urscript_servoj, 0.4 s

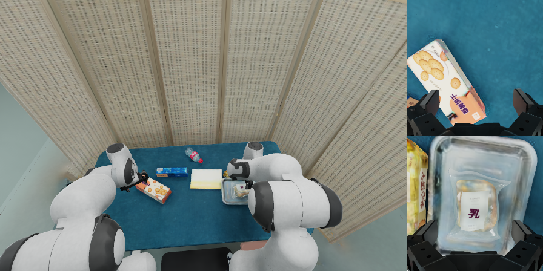R joints -17 7 12 -140 -2 146 35, 483 -291 128, 0 0 -100, -99 -11 0, 85. L joints 19 -14 -10 -149 -4 135 118, 419 316 211, 0 -1 -100, -49 87 -1, 85. Camera -79 -42 1120, 69 -1 -72, -2 -100 -1
servoj([-0.3038, 0.1147, 0.2141, -2.4498, -0.0408, 2.5553, 0.6145]) # right
rq_move(1) # right
servoj([0.3353, -0.2377, -0.1762, -2.5939, -0.0645, 2.3593, 2.0569]) # left
rq_move(1) # left

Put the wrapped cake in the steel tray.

servoj([-0.3035, 0.1115, 0.2148, -2.4486, -0.0415, 2.5523, 0.6165]) # right
